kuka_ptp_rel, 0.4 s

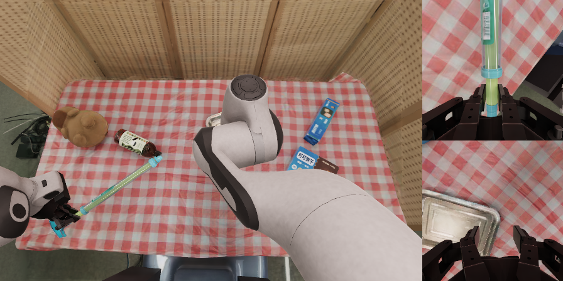R joints 8 10 9 -125 -1 137 111, 535 -83 185, 3 2 -100, -68 74 -1, 48. L joints 16 -12 16 -161 -1 135 37, 273 399 121, -16 -19 -97, -75 -62 24, 17. Camera 267 -36 884, 36 2 -93, 8 -100 0

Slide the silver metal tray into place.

R: PTP_REL {A1 1.49, A2 4.19, A3 -0.65, A4 5.39, A5 -0.47, A6 -1.43, A7 8.42}
R: GRIP(48.1)
L: PTP_REL {A1 2.79, A2 3.92, A3 3.69, A4 4.13, A5 -0.23, A6 -0.60, A7 3.54}
L: GRIP(0.0)
